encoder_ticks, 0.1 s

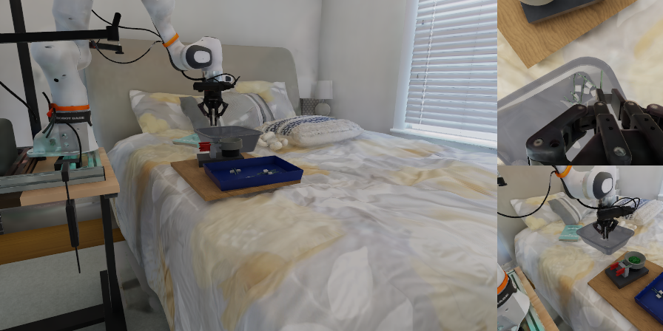R joints -19 19 25 -130 -15 147 -47, 534 62 164, 1 0 -100, -90 44 -1, 16. Camera 164 -1309 344, 35 90 -25, 93 -36 0
1828,2261,2334,569,1877,3716,1511,16

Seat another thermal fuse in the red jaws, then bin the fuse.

1885,2345,2311,680,1852,3675,1590,3
